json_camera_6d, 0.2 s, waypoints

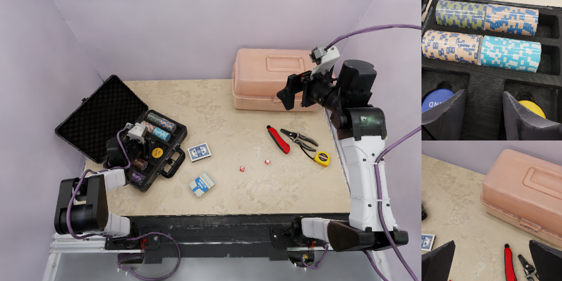R 247 -157 683, -40 -56 72, 90 -38 20, 90. L -267 6 980, 33 -57 75, 93 33 -16, 44. Camera 925, -1 -47 -88
{"right": {"position": [0.247, -0.157, 0.683], "rotation": [-0.166, -0.731, -0.662, 0.902, -0.383, 0.197], "gripper": 0.090}, "left": {"position": [-0.267, 0.006, 0.980], "rotation": [0.152, -0.750, -0.644, 0.930, 0.329, -0.164], "gripper": 0.044}}

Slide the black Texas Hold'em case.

{"right": {"position": [0.247, -0.157, 0.683], "rotation": [-0.166, -0.731, -0.662, 0.902, -0.384, 0.198], "gripper": 0.090}, "left": {"position": [-0.266, 0.005, 0.977], "rotation": [0.143, -0.756, -0.639, 0.912, 0.352, -0.212], "gripper": 0.062}}
